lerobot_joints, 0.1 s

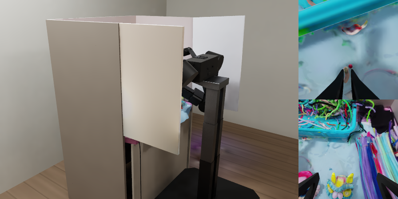R joints -12 15 21 -116 -5 -25 76, 440 -186 134, 74 0 -67, 0 -100 0, 98. L joints 36 -4 -36 68 22 7 -78, 535 42 13, 29 -13 -95, -41 -91 0, 12. Camera -660 1460 798, 55 -76 -34, -81 -58 0
{"right_j1.pos": -11.6, "right_j2.pos": 14.9, "right_j3.pos": 21.0, "right_j4.pos": -115.8, "right_j5.pos": -4.9, "right_j6.pos": -24.6, "right_j7.pos": 75.6, "right_grip.pos": 98, "left_j1.pos": 36.3, "left_j2.pos": -3.9, "left_j3.pos": -35.8, "left_j4.pos": 67.8, "left_j5.pos": 22.4, "left_j6.pos": 7.2, "left_j7.pos": -77.9, "left_grip.pos": 12}

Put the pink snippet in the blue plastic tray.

{"right_j1.pos": -11.6, "right_j2.pos": 14.9, "right_j3.pos": 21.0, "right_j4.pos": -115.8, "right_j5.pos": -4.9, "right_j6.pos": -24.6, "right_j7.pos": 75.6, "right_grip.pos": 100, "left_j1.pos": 36.0, "left_j2.pos": -3.7, "left_j3.pos": -35.8, "left_j4.pos": 67.5, "left_j5.pos": 22.4, "left_j6.pos": 7.6, "left_j7.pos": -77.9, "left_grip.pos": 2}
